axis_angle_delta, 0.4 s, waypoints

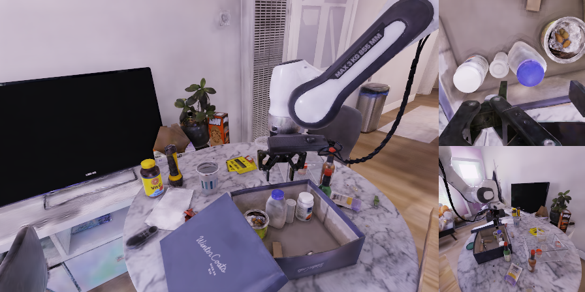R 522 79 198, -1 1 -100, 72 70 0, 70. Camera 249 586 600, 65 -61 -45, -70 -71 -5

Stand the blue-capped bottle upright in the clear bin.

position: 0.0 -0.1 -6.6; rotation: -0.66 -0.75 0.05 0.4
